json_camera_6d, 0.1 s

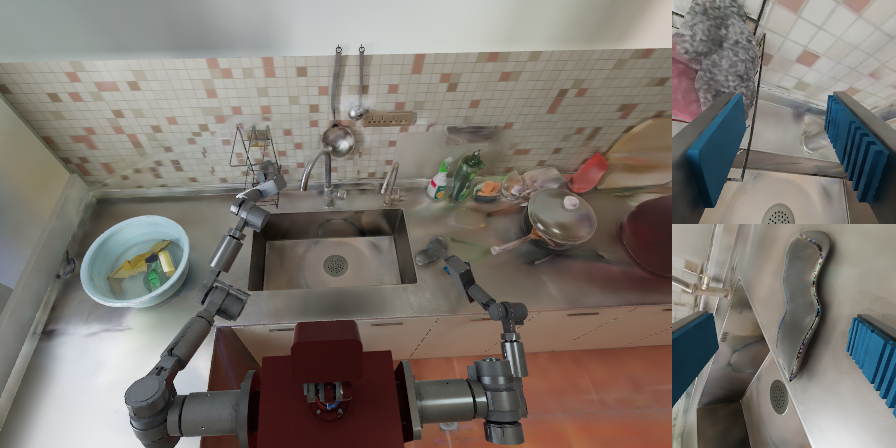R 398 137 1293, -25 -40 88, 45 76 47, 74. L -218 -151 1266, 20 -34 92, 89 -33 -31, 44. Camera 1413, 1 -56 -83
{"right": {"position": [0.398, 0.137, 1.293], "rotation": [0.859, -0.512, 0.005, 0.449, 0.758, 0.473], "gripper": 0.074}, "left": {"position": [-0.218, -0.151, 1.266], "rotation": [-0.411, -0.881, -0.235, 0.890, -0.332, -0.314], "gripper": 0.044}}

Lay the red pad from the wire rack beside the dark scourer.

{"right": {"position": [0.400, 0.131, 1.281], "rotation": [0.859, -0.512, 0.000, 0.449, 0.754, 0.479], "gripper": 0.074}, "left": {"position": [-0.218, -0.151, 1.266], "rotation": [-0.413, -0.880, -0.235, 0.888, -0.333, -0.316], "gripper": 0.044}}
